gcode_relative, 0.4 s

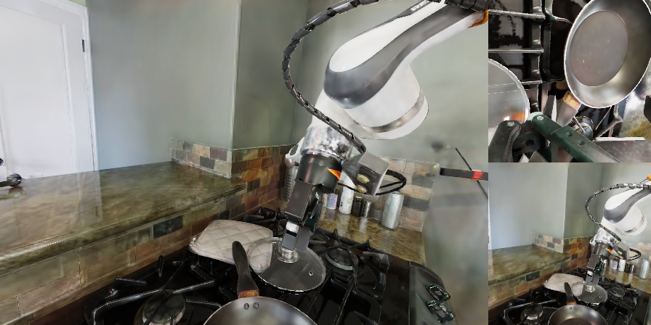R 414 90 191, 0 48 -88, -9 87 48, 88. Camera 294 402 400, 60 -78 -19, -78 -62 7

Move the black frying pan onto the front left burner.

G91 G1 X-0.2 Y-0.1 Z-0.6 A0.2 B0.0 C-0.1 S88.4
